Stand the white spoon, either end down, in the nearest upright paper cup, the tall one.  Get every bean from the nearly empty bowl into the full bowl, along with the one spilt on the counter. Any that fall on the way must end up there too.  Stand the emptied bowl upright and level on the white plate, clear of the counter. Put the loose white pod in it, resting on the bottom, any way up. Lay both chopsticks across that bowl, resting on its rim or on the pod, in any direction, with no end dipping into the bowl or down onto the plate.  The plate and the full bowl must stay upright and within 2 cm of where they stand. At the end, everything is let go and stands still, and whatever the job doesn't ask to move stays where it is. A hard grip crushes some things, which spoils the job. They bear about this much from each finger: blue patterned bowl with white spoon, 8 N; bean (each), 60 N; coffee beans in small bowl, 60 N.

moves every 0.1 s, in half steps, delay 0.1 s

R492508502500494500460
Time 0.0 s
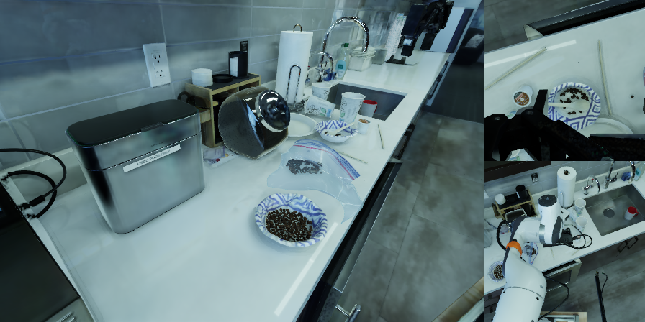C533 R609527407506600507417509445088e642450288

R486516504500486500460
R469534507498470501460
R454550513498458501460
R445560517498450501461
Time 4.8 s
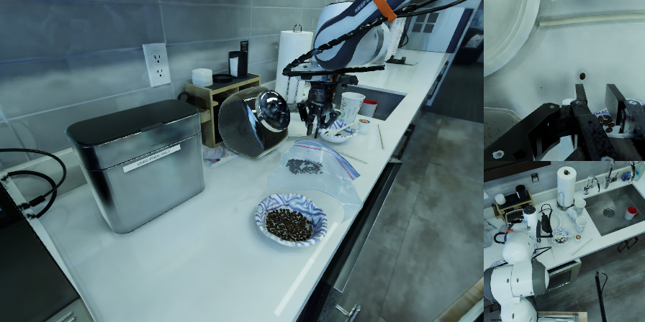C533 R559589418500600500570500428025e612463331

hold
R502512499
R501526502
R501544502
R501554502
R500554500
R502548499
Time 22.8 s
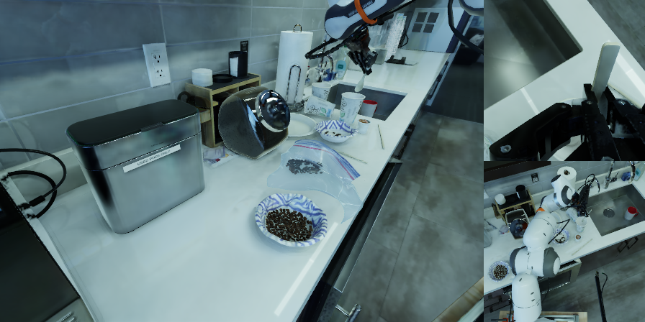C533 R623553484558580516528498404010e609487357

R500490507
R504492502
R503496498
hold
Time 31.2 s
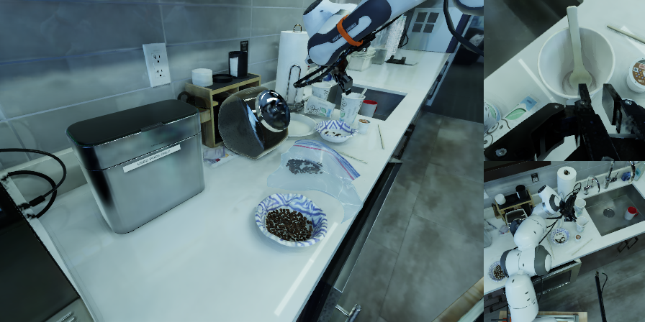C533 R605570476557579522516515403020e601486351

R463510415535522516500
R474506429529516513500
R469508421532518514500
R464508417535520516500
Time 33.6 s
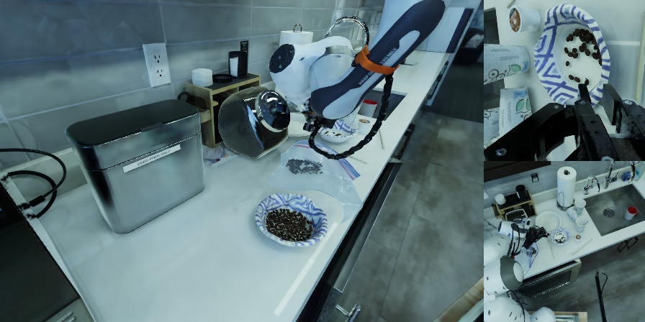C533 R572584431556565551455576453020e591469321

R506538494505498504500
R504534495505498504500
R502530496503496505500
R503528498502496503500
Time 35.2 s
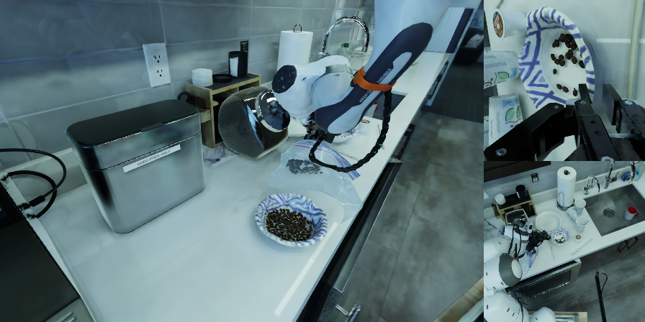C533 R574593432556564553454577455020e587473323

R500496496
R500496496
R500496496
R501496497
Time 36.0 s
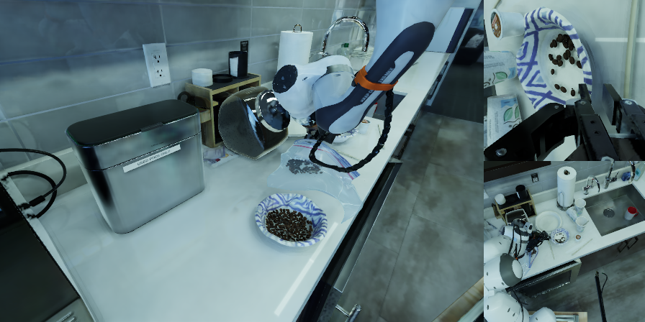C533 R574593432555564553454576455020e588473323

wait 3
R506504506
R510508508
R513514513
R515520517
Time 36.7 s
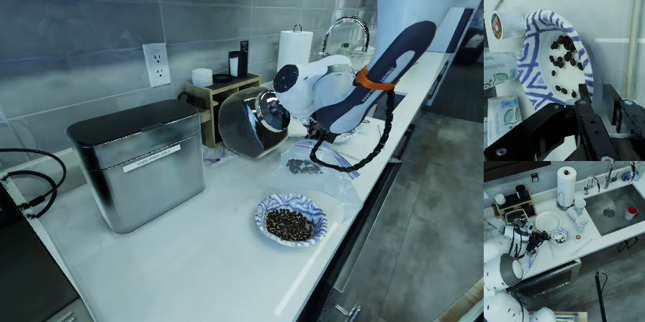C533 R575593432555564553454576455020e588472324

R514526520
R513528522
R507526519
R505526520
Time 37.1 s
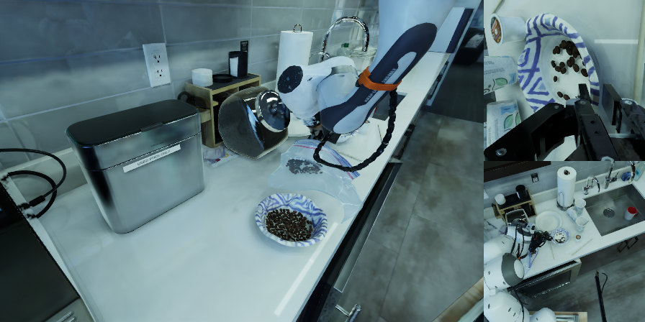C533 R578595433555565552453576455020e589473325

R502524520
R503524521
R504524523503502498500
R504524526
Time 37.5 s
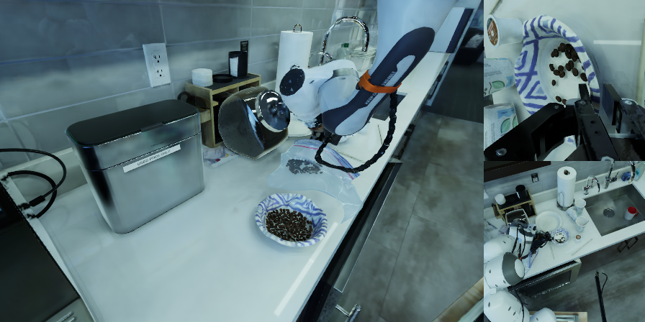C533 R579597434555565552454576454020e588474326

R501522525
R497518525
R493514523
R490512522
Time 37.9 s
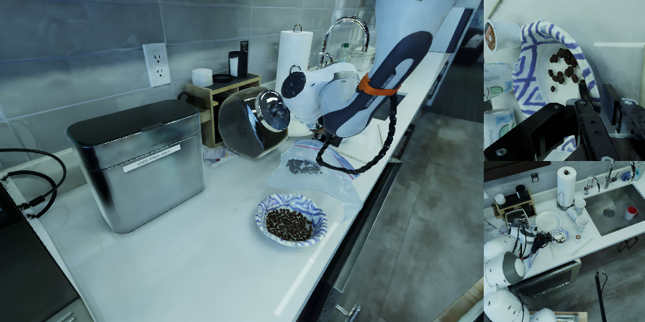C533 R581599434556565551453576455020e588475327

R490510522
R491510520
R495508515
R499504510
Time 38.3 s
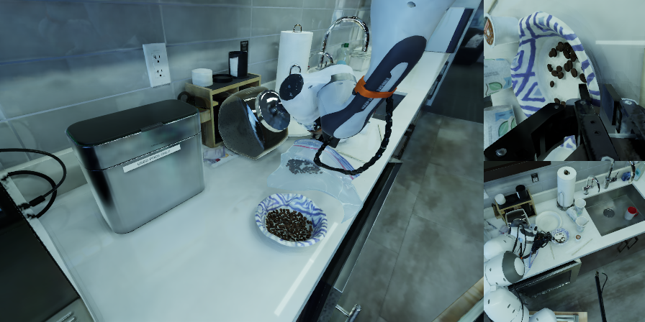C533 R580600436556564552454577455020e586476327

R500500504
hold
R501496497
R501498495
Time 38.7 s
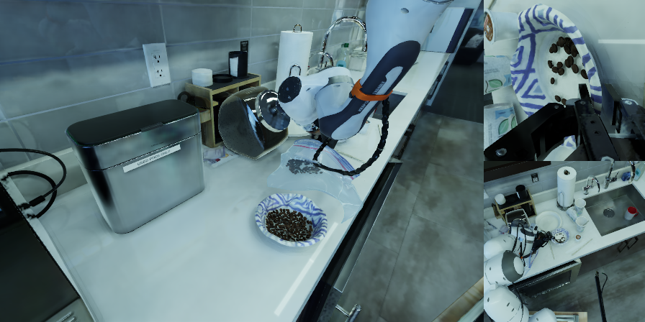C533 R580600438556563553454577456020e585478328

R500498493
R500498493
R500498493
R500498493
R500498493
R500498493
R500498493
R501498495
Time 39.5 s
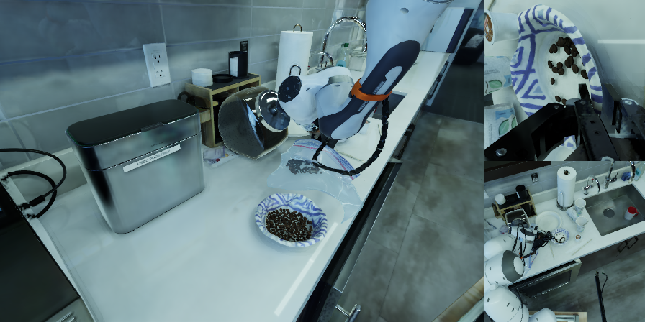C533 R580600438556564553454577456020e585478328

R501498495
R502498496
R504498495
R504498495
R502498496
hold
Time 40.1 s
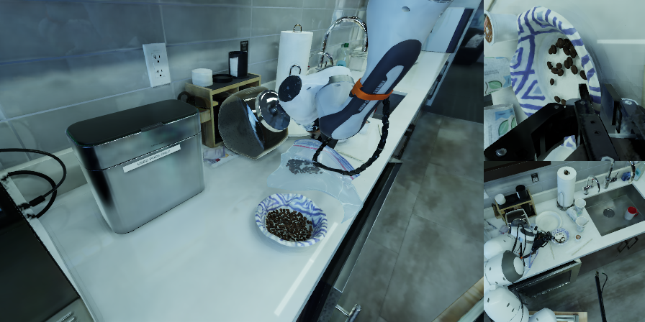C533 R580600437556564552453577456020e585477328

hold
R501500502500498500491
R501500502500498500491
R501500502500498500494
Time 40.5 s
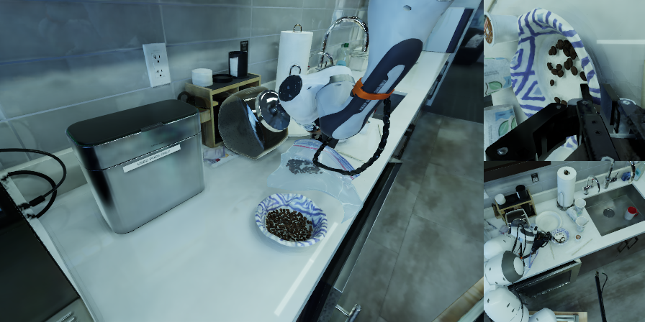C533 R580600437556564552453577456014e586477328

hold
hold
hold
hold
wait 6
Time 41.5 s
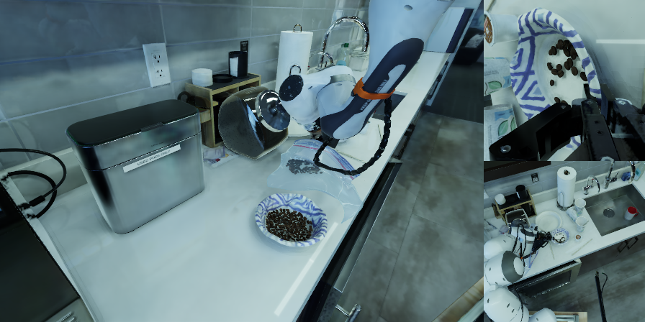C533 R580600437556564553454577455011e586477328

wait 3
R503488498
R509474492
R514454485
R516436476
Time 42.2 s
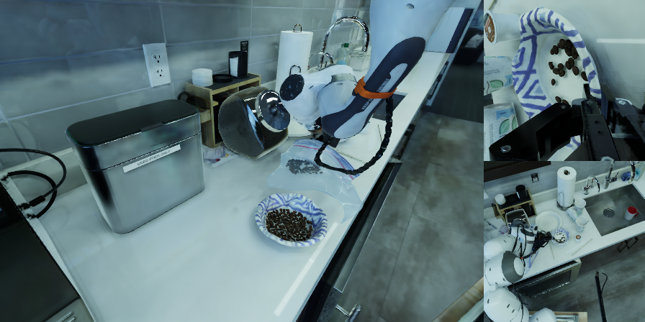C533 R580599437555564553454577455011e587476327

R501416462498502501500
R485400448497502502500
R467388438494502501500
R456384431494504501500
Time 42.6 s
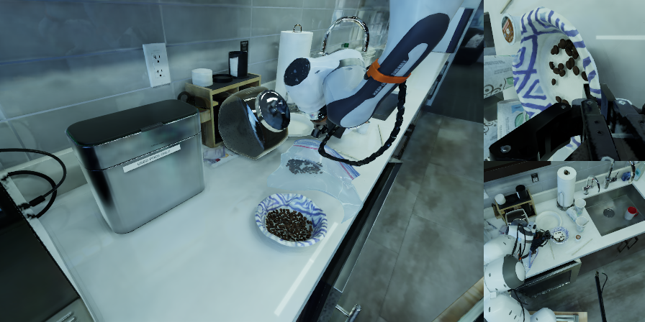C533 R579588434553565554453576455010e592469323

R464406436492504502500
R473430444491506501500
R490462460493506500500
R502484473492506498500
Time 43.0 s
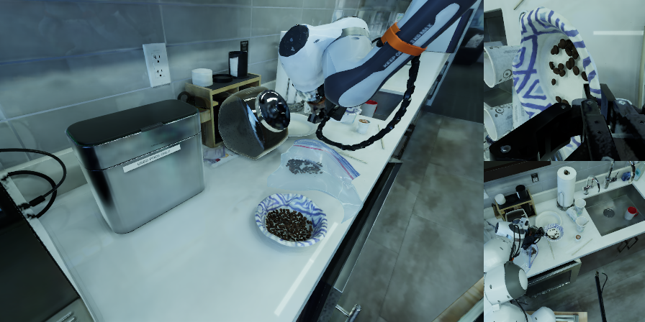C533 R572574427551567554452575454010e600462317

R508496481493506497500
R509498483493508497500
R508498486495508496500
R506496487495508496500
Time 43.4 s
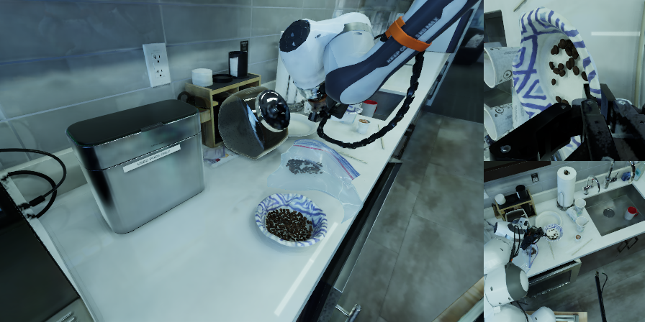C533 R572574425551567553451574453010e602461316

R502494492496504498500
R498494497
R497492502
R498494504
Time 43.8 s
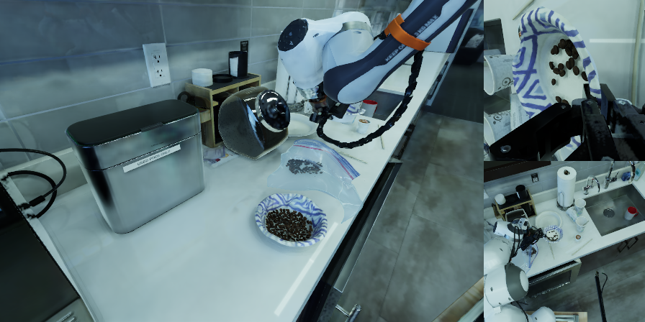C533 R573574424553568551451573453010e602461316

R499498505
R499500505
R499502503
R499502503
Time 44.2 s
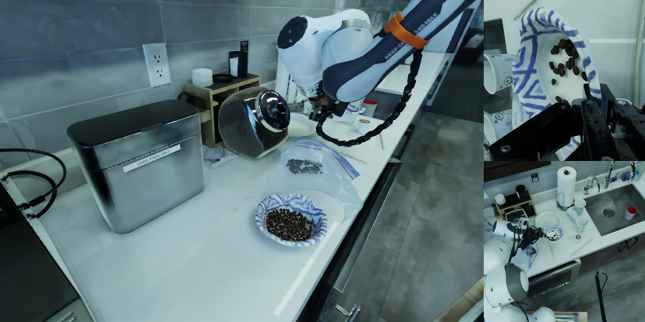C533 R572573424553568551451573453010e602461316

R499502503
R499502503
R499502503
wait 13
R495496487
R486494473499500503500
R474486448499500505500
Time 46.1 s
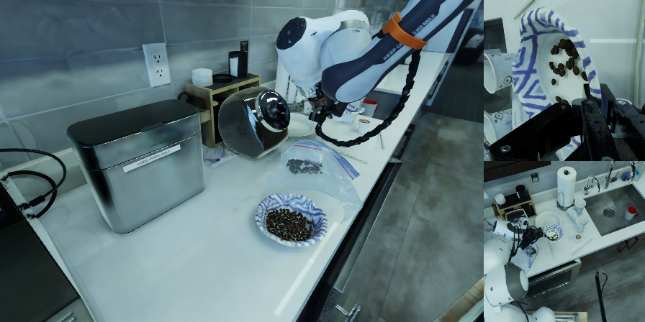C533 R572573424553568551451574453010e602461316

R465478426498500508500
R461470412497500511500
R463468399497500511500
R468470393496500512500
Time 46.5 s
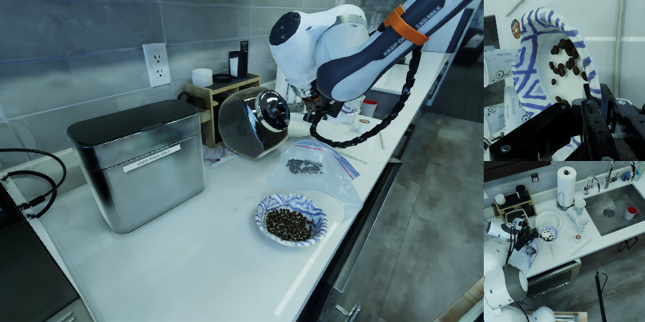C533 R565571417551569550451572451010e603460314

R471474389496500512500
R486480415497500511500
R486484415497498511500
R486486410496498512500
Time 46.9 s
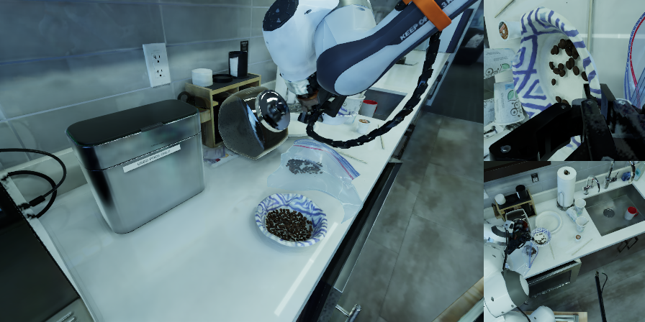C533 R558568405548572550449569449010e607457310

R480486400493498511500
R487488417495498510500
R486488415495496510500
R484492412495496510500
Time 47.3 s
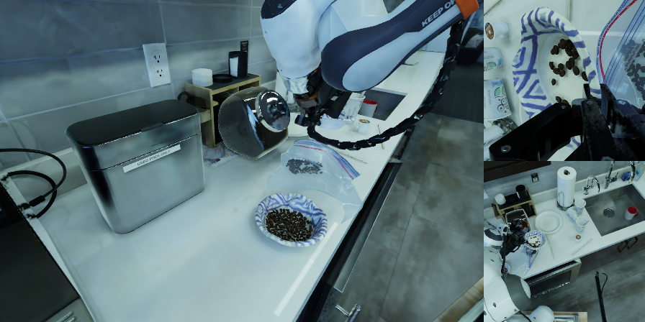C533 R553566395543576549448565445010e611455307

R481492402492494510500
R489494420493496509500
R487492417493496509500
R485492413492494510500
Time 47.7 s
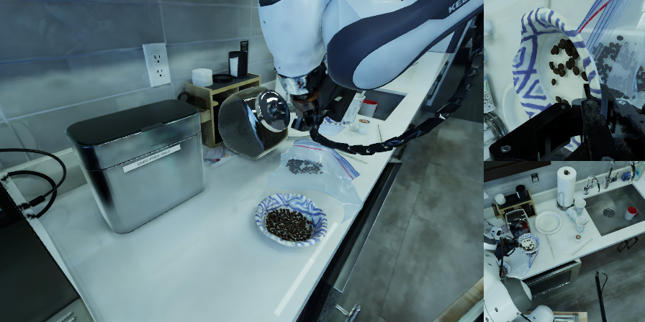C533 R547566384538579547448561440010e615453305

R480492405492494510500
R489492423493494509500
R489492420493494509500
R487494417492494510500
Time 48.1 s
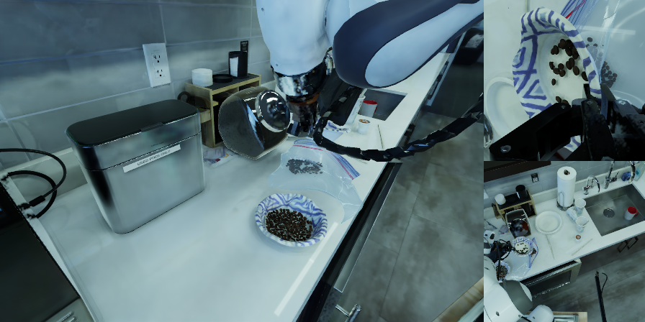C533 R542565373534582546449557435010e617453303

R481494406490492511500
R490494425492494507500
R487494424492494507500
R487494419491492508500
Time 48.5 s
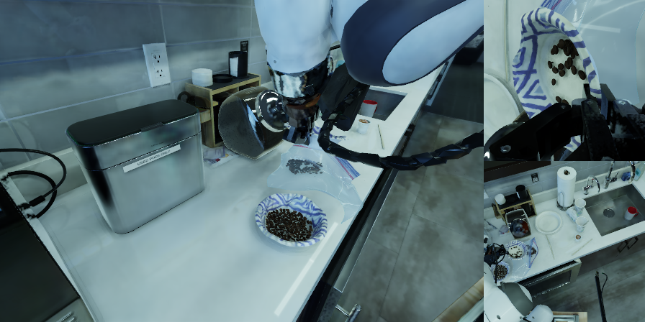C533 R537564363529585543450552431010e619452302

R480494409489492509500
R489494427492492507500
R488494426492492507500
R486494422491490508500
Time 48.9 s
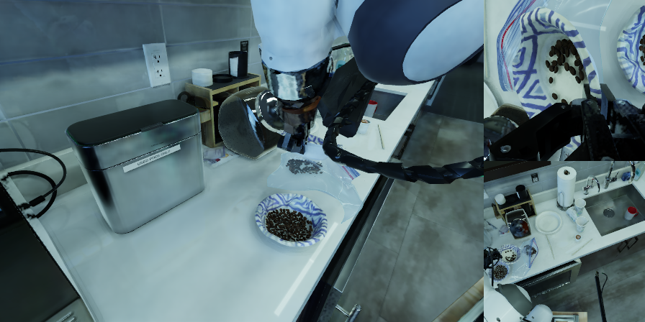C533 R531564352525588541451548427010e620452300

R480494412490490511500
R487494431492492510500
R483496429492492510500
R479502426490492511500
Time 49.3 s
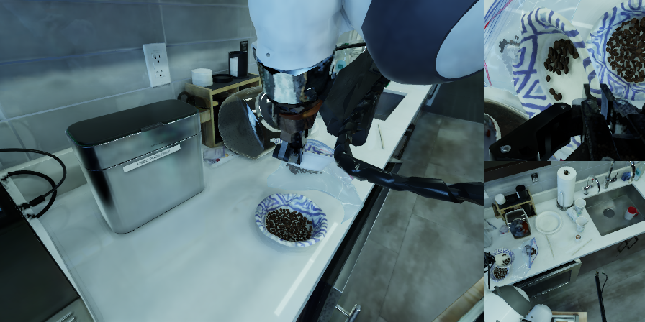C533 R527563342521590538453544423010e620451299

R470504415488492512500
R477504435490492511500
R473508435490494511500
R469514432488496512500
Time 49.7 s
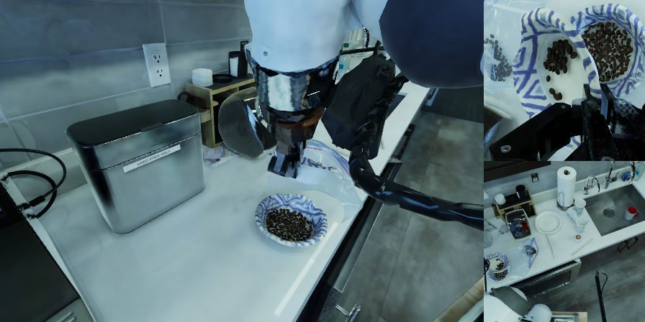C533 R523564332517592535454539420010e620451297

R461520423487496513500
R468520440490496511500
R469526444491498508500
R470528450491500508500
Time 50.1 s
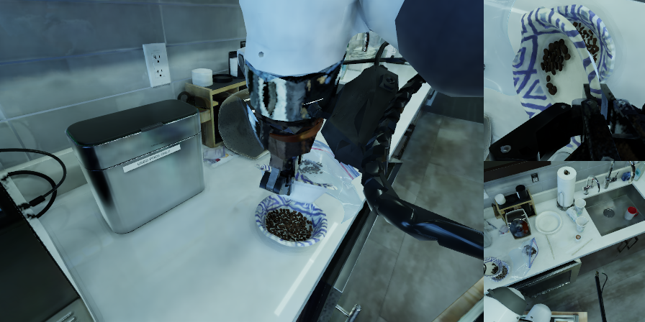C533 R519565322512595529455532417010e619451297

R469528453491500508500
R470524457491500508500
R473520463492502507500
R477516469494502506500
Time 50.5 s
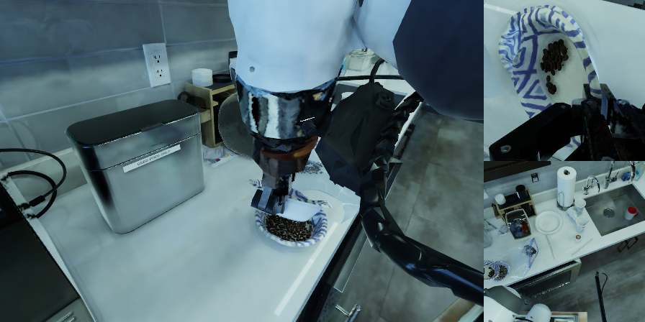C533 R515569315510596524454526415010e617452296

R480514475497502507500
R482514478497502507500
R483514480497502507500
R483512480497502507500
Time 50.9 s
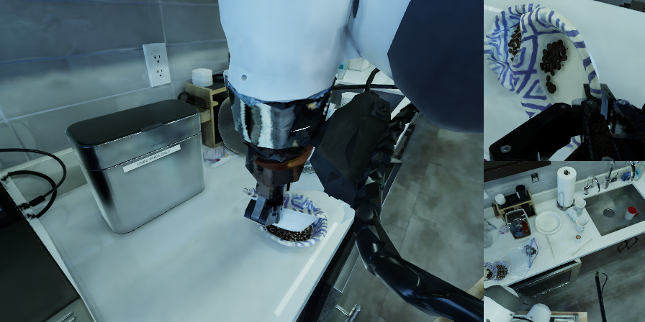C533 R514570312509597523454524414010e615452296

R482512478496502505500
R487510482496502505500
R489508486
R490506492
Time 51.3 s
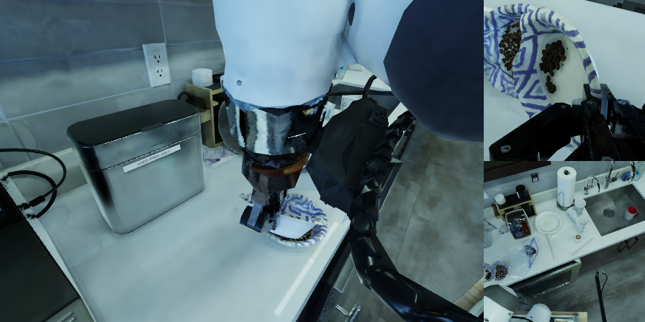C533 R512571310508597521454522414010e614453295

R491504493
R492504495
R495504496
R498504497
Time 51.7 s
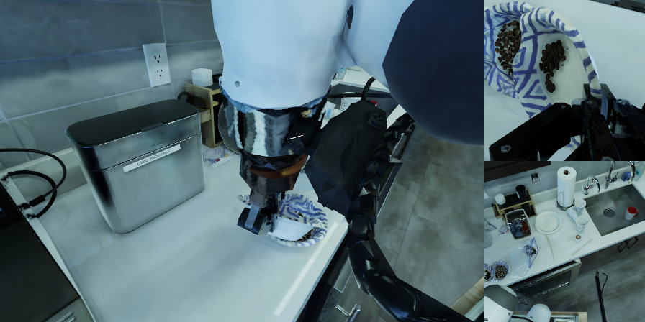C533 R511571309507598520454521414010e614453295

hold
hold
hold
hold
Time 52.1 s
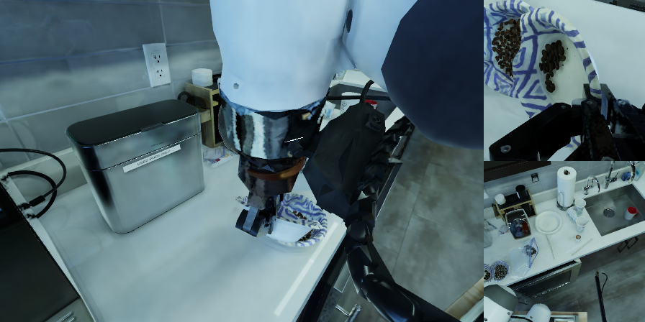C533 R511572309507598520454521414010e613453295

hold
hold
hold
hold
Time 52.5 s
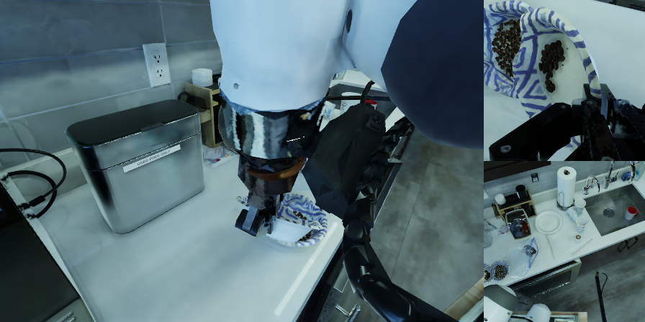C533 R511572309507598520453521414010e613453295

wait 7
R505494504495500503500
R510492508489500504500
R519486516473500509500
R527480526462496514500
R532474534456494517500
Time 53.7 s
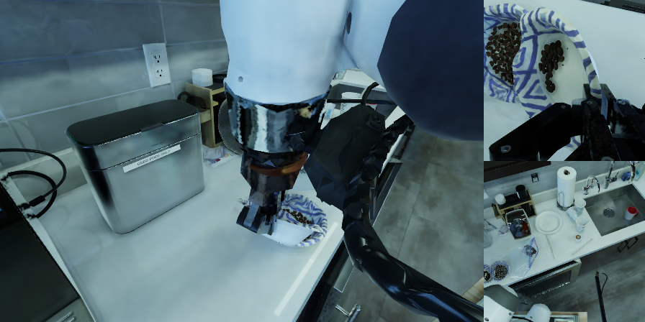C533 R511572309505599513451513414010e615452296

R534470538456494520500
R531472533460494522500
R528474527462494523500
R526478524466494521500
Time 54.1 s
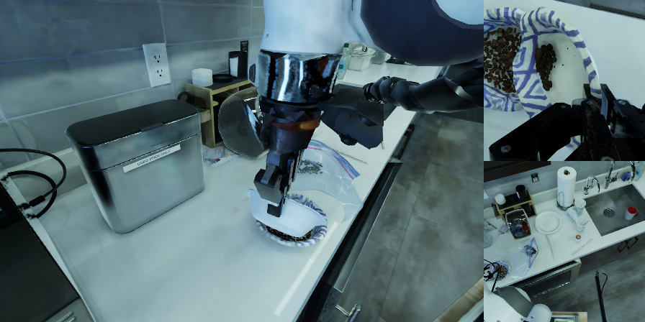C533 R515569315495599490451489414010e622451299

R522480522467494520500
R518482522472494519500
R516482519475494517500
R516482516477494516500
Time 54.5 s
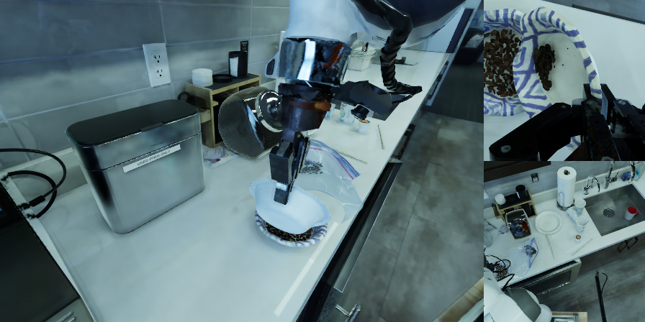C533 R518567320485595473453469417010e627451301

R517482513476494514500
R518482515476494514500
R520480514475494513500
R521478515475494513500
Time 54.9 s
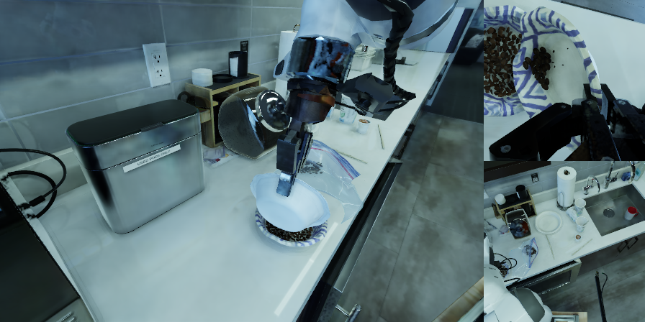C533 R519566323478591463455458422010e628451303

R518478515475492513500
R516478516474492515500
R515478517474492515500
R513480518476494514500
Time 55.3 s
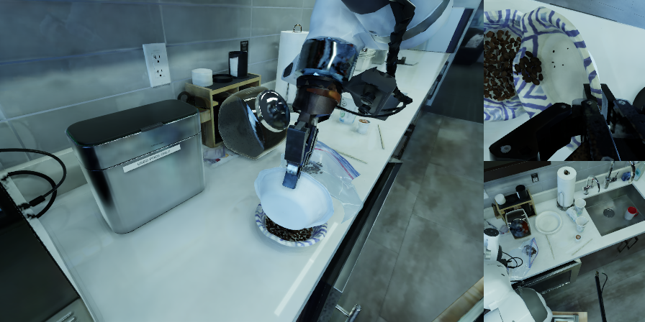C533 R522565325474585454458447426010e629451304

R510482520476494514500
R509484523474494515500
R507486526474492515500
R502490522479492512500
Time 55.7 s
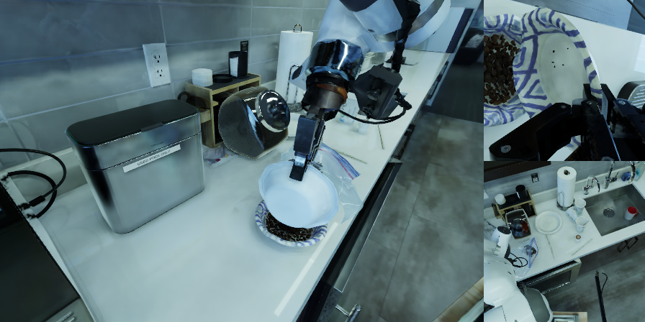C533 R525563328467576443462435434010e629451306

R498492524483494510500
R496492521483494510500
R496492521483492510500
R496492521485492509500
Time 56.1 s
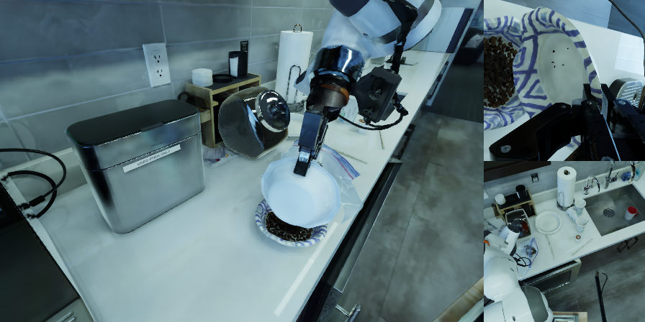C533 R527563330464569437465428440010e627451307

R496492524485494509500
R496492524483494510500
R495492522487494510500
R494494517491494508500
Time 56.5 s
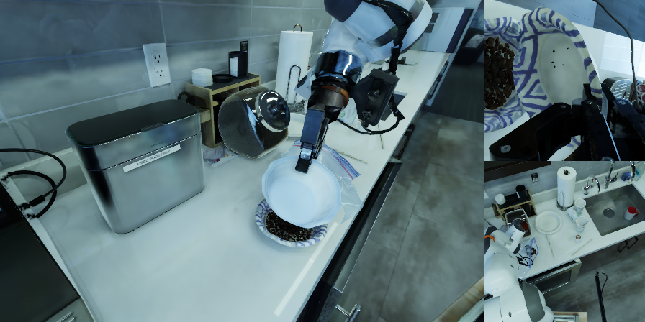C533 R528563332462564433468423445010e623452308

R491492512494494506500
R491490508496494505500
R491490508496494505500
R491490508496494505500
